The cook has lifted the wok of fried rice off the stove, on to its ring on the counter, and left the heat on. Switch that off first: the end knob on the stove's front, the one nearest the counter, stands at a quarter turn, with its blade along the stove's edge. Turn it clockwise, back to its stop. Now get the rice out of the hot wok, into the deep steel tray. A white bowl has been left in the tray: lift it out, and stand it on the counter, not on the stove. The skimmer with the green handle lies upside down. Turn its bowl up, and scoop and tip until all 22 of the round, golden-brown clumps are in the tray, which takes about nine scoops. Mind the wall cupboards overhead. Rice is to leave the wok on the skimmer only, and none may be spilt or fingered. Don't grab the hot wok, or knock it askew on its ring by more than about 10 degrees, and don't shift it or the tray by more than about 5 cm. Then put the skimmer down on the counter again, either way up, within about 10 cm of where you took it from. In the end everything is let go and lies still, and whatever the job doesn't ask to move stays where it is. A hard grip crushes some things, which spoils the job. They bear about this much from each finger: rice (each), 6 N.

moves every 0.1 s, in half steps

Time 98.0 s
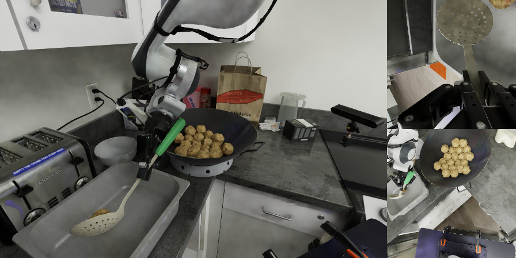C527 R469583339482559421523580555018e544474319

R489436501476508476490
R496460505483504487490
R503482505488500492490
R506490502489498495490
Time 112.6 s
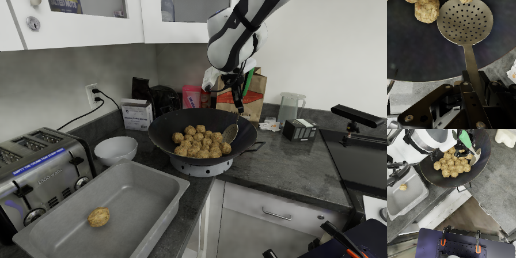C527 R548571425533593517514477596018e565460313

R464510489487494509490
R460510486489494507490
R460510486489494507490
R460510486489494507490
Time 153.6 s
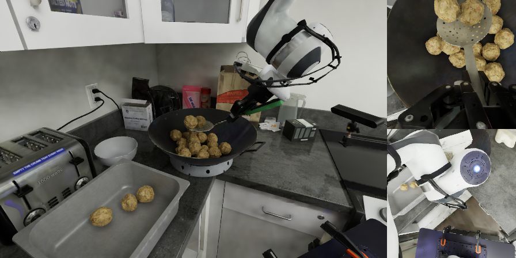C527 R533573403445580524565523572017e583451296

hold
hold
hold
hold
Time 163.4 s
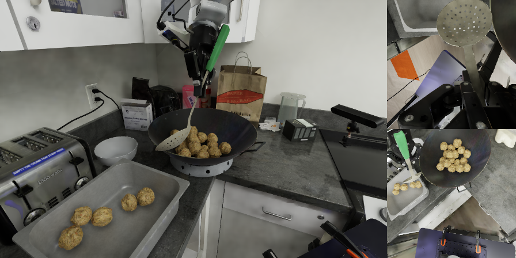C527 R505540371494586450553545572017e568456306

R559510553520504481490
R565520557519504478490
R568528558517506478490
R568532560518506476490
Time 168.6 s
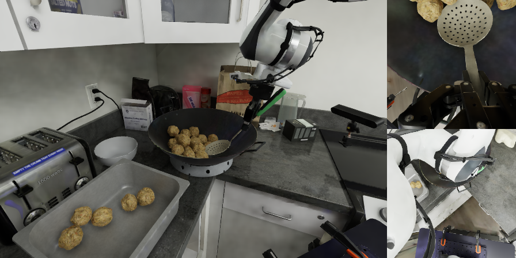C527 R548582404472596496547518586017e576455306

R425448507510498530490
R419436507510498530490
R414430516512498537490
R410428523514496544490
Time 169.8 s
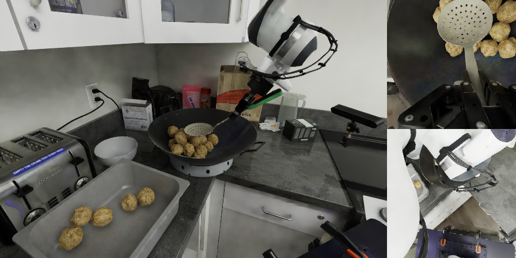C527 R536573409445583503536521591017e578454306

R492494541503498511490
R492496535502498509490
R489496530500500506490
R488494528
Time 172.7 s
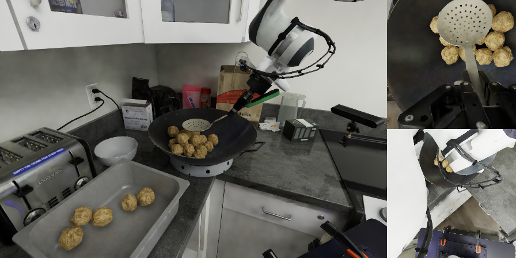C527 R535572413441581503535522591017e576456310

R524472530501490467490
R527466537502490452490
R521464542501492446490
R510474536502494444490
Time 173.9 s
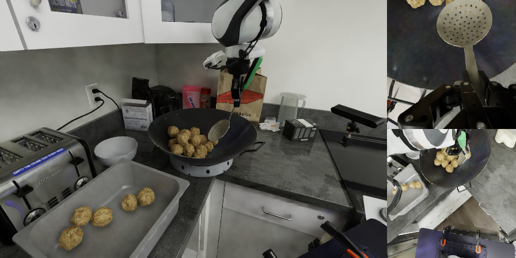C527 R542563418513599510532487594017e570455306

R495486532523502442490
R496490536524504447490
R494496540523504450490
R492510539520502460490
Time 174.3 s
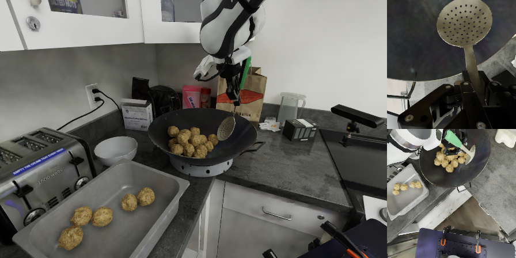C527 R542562419535592519529470591017e565457306

R493522538515502469490
R492534533511500476490
R491540529509500484490
R488530528508498488490
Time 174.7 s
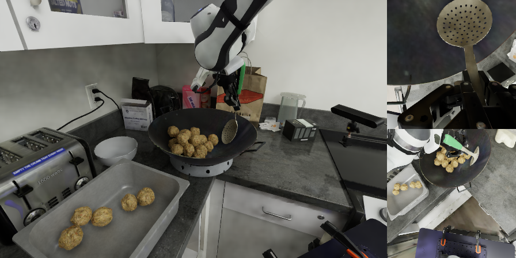C527 R543568420544588520528465589017e560459308

R477522529500496494490
R469514528495496496490
R460512528489494501490
R462514524484494504490
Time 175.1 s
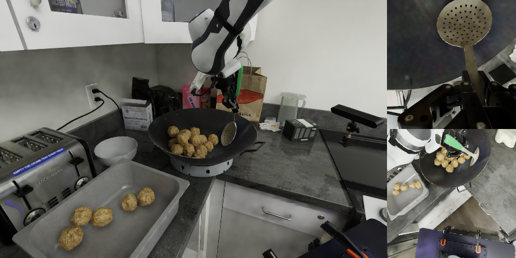C527 R542570421543588518529468590017e557461309

R467512521487494502490
R467516519489494503490e466528523
R468518518488494505490e471524521
R466520515491492510490
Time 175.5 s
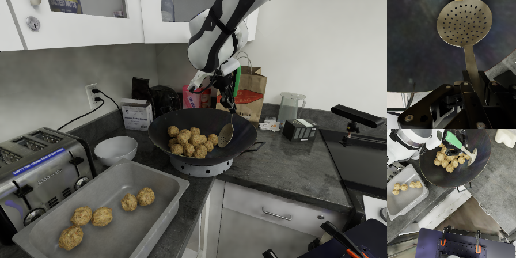C527 R540571422540591514529473592017e555463311

R468518516495490511490
R471514514495490509490
R470512516498490508490
R468510516500492506490
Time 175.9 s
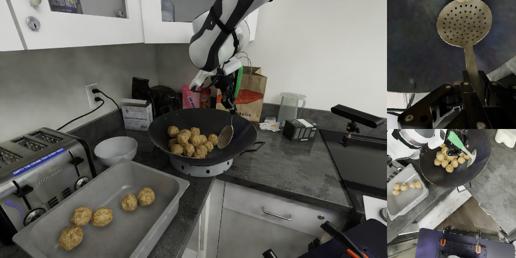C527 R540572422538592512529476593017e555463312

R466510515501492504490
R466510515501492504490
R466510515501492504490
R466510515501492504490
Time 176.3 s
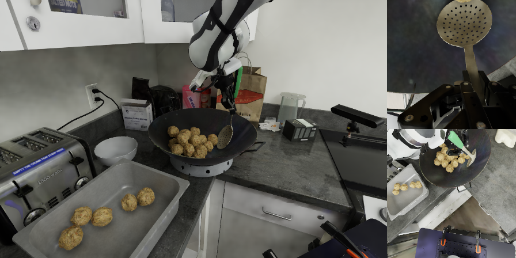C527 R540572422537592512528477593017e555463312

R469508514501494504490
R470506510503496505490
R472504509503496505490
R473504507503498505490
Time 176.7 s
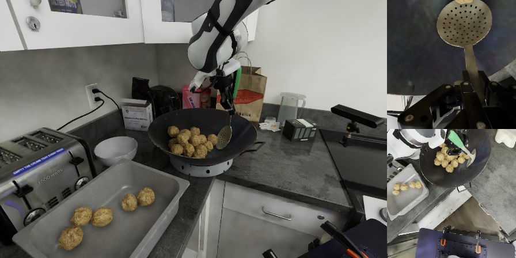C527 R539573423537592512527477593017e554464313

R475502507503498505490
R475502507503498505490
R475504507505494512490
R472508509505492518490
R472512509509488526490
R476514503508488529490
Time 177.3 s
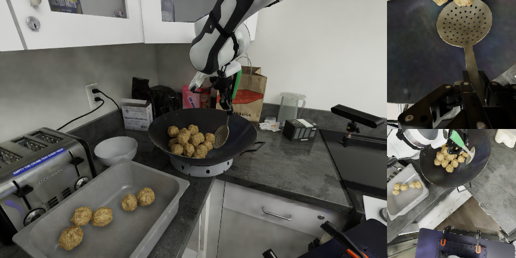C527 R538575426531594516526476594017e555464313

R483514495505486531490
R487510486504486530490
R491504481503488526490
R493498475501492519490
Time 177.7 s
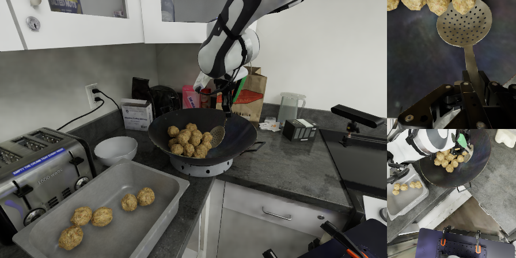C527 R537578428521596519523476594017e557463314

R487494473500496515490
R483492472499496510490
R483490474500498508490
R485488475500498508490
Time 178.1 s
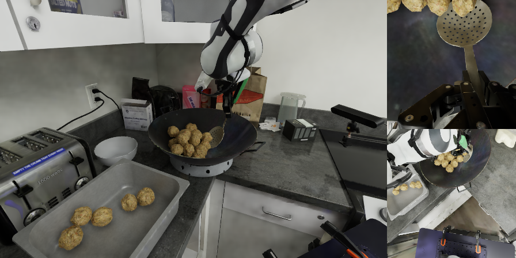C527 R537579428517596520523476594017e559462314

R487488475498498506490
R490488478
R494490484
R498494487
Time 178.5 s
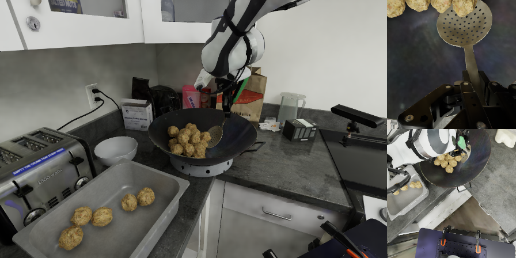C527 R536577426515597520523477594017e561461312

R498498491
R498500493
R497502495
R497502495
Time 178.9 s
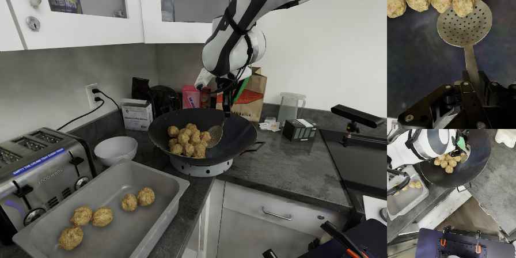C527 R536577425514597520523477595017e561460312

R499502496
R499502496
R496516499495494509490
R494530500493488517490
R497538503486486527490
R496540507480486534490
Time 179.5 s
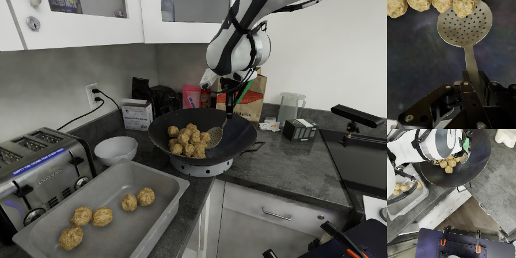C527 R538579426505598517522482596017e563461314

R488536507475488534490
R475530505471488533490
R451520496471488527490
R429512485472488523490
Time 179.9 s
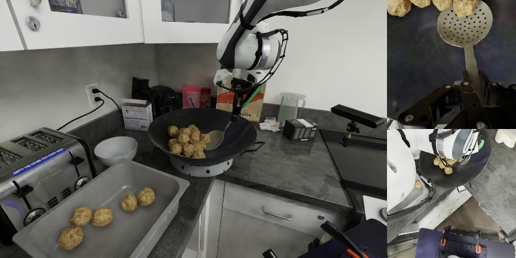C527 R542583427491599509520493598017e566462318

R425514486475488528490
R429520487475490536490
R451532498476492545490
R474536517478498552490
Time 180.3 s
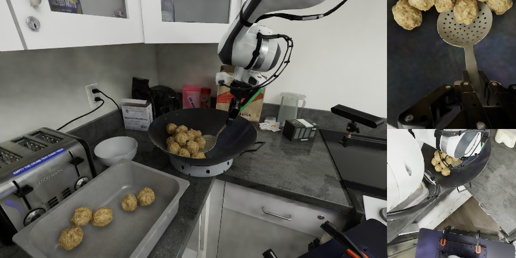C527 R536587423475597498513506599017e568464322

R483540528479498556490
R483542528479498558490
R475544528478498560490
R469544526477498562490
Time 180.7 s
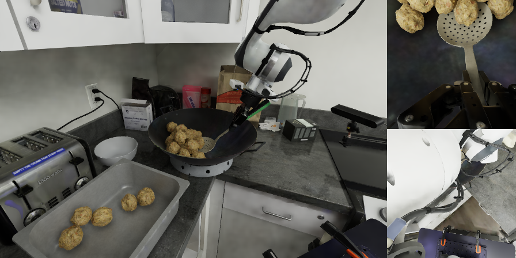C527 R540593425455589492510514598017e572469330

R456508522481498549490
R447474518484498533490
R443442516487498521490
R442420512489500517490
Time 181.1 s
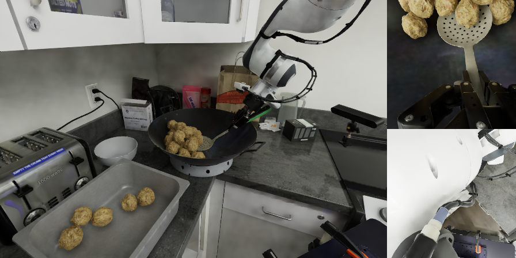C527 R538594427442581488505518598017e575473335

R453412505488502513490
R469412499486504511490
R476434497485506508490
R484460499486506506490
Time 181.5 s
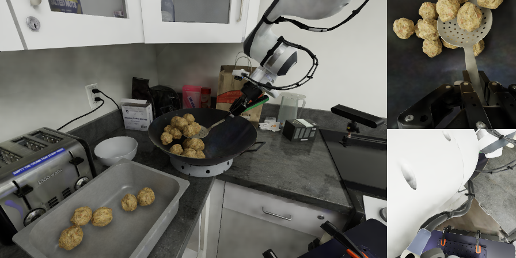C527 R534582428438578488503517598017e576470332

R492488498485506502490
R502510499485506500490
R513522500484506497490
R516524501484506497490
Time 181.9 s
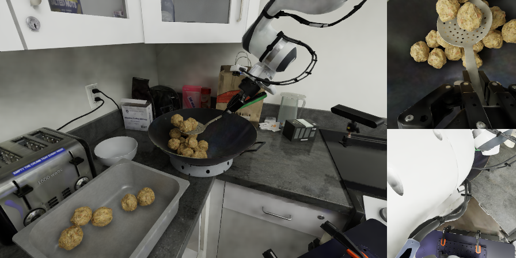C527 R531579427437576487503519598017e576469331

R520524504488506497490
R519522508492504498490
R514514508
R507506506
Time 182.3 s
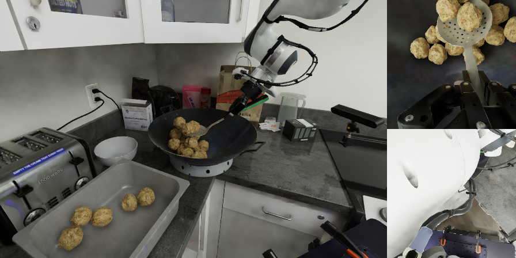C527 R533582427437576485506524597017e576470333

R499500504
R498496501
hold
R499498498
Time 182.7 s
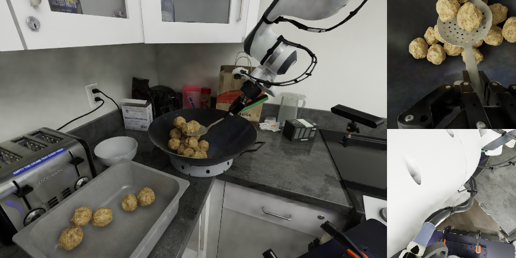C527 R533582428437576485506524597017e576471333

R499498496
R499498496
R499498496
R499498496
R499498496
R499498496
R499498496
R499498496
R501498496
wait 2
R505500497500498506490
R507500498500498515490
R510502501500496523490
R511504505500498529490
R514510510501498532490
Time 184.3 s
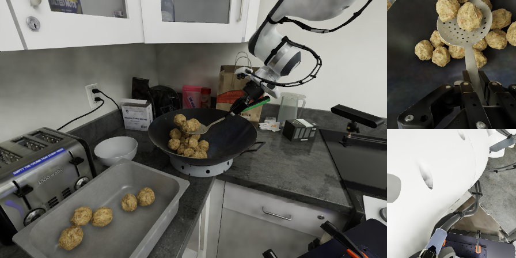C527 R534581426432571483502525597017e578471334

R513516512501498532490
R513518514501498532490
R509518517503498532490
R504514520503498526490
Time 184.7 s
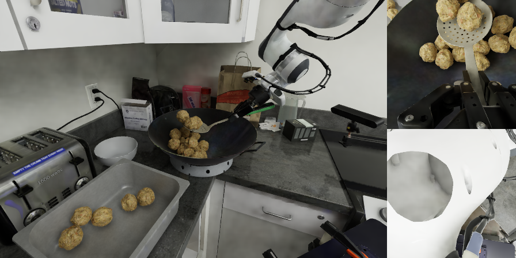C527 R537582425423562482497525597017e581474337

R500512523503500518490
R495508524501500511490
R491506522502500509490
R492504521502500509490
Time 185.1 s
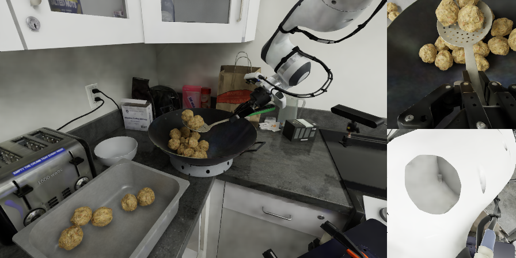C527 R537582426421559482496524597017e582475339

R494506519500500506490
R499508516
R500510513
R502506507
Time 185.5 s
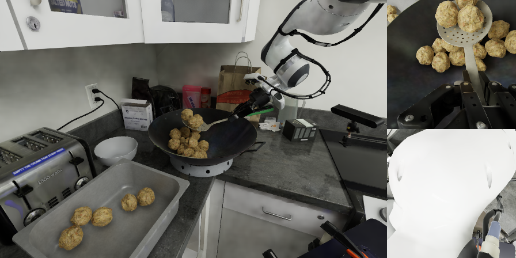C527 R537583428420557482495524597017e582477340

hold
hold
R499494498
R499494498
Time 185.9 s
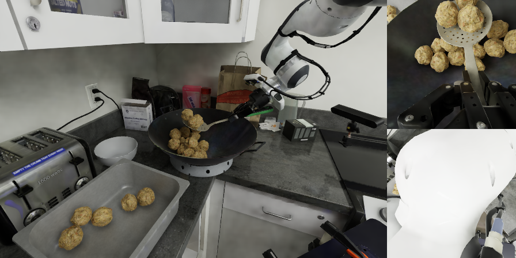C527 R537584428420557482495524597017e583478341

R499496496
R499498496
R501498496
R501498496
R501498496
R501498496
R501498496
R501498496
R501498496
R499498496
R499500496
R500500494
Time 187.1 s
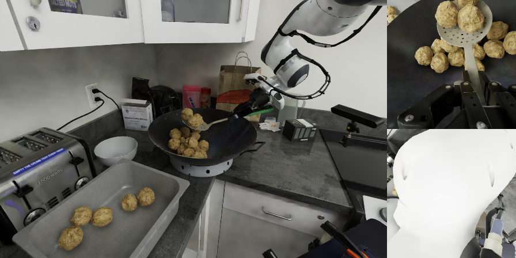C527 R537583428420557482495524597017e583478341

R501502496
hold
hold
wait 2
R495486496501500490490
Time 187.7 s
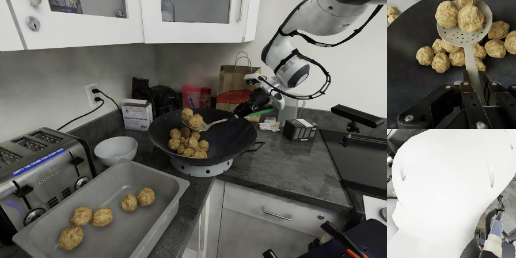C527 R537583428420557482495524597017e582477340

R490468493499498481490
R480452484499494475490
R473444477500492471490
R455436453504486474490
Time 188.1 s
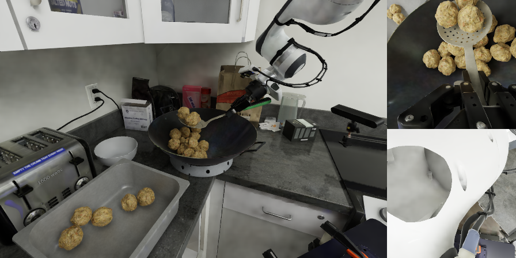C527 R534577426425562478494527596017e580474337

R443434433503482476490
R440450422503480482490
R442466420503482488490
R447482424504484493490
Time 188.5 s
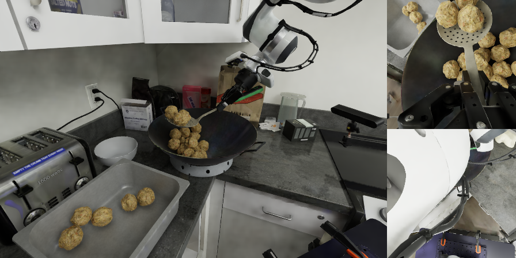C527 R522567414433568470485527595017e576466327

R453496426504484495490
R453504428506484495490
R451506431506484495490
R450510431507484496490
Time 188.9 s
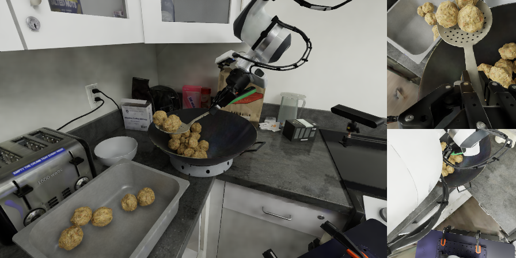C527 R514566402436568464478529593017e575462322

R450512429507482496490
R452514429509482498490
R454518430509482498490
R456522431509484498490
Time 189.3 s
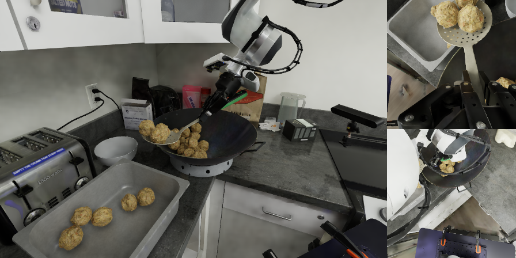C527 R505567390440568459471530591017e573460317

R457524433509484498490
R458526431511484499490
R458526431510484501490
R458526431510484501490
